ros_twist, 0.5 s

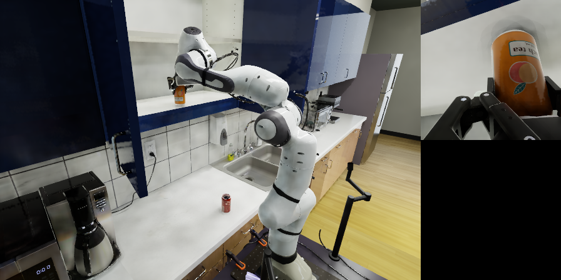R 639 -9 712, 59 -23 -77, 36 93 0, 58. Camera -258 683 888, 65 -67 -37, -72 -70 0

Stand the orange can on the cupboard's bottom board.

twist: {linear: {x: 0.000, y: -0.001, z: -0.001}, angular: {x: 0.00, y: 0.00, z: 0.00}}
gripper: {position: 0.017}
